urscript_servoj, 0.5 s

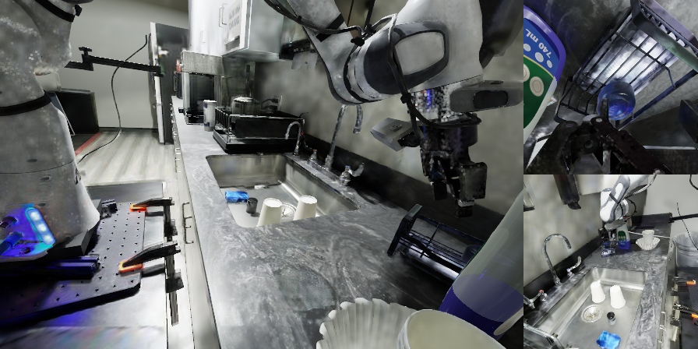R joints -8 32 -18 -103 0 157 15, 681 -324 136, 30 -28 -91, 62 79 -4, 67. Camera 205 -476 299, 42 82 -39, 90 -41 11
servoj([-0.1369, 0.5528, -0.3167, -1.7914, 0.0046, 2.7346, 0.2633])
rq_move(59)

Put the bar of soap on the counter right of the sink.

servoj([-0.2273, 0.6646, -0.2555, -1.6086, 0.0605, 2.6471, 0.1894])
